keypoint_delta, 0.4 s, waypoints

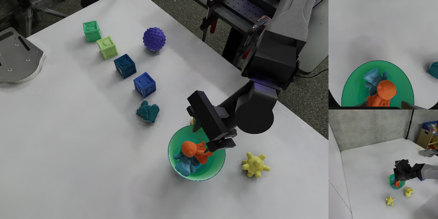R 92 509 170, -62 73 -28, -42 -1 91, 57. Camera 627, -1 89 45, 100 1 0

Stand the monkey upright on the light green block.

R472554493505506505506505496
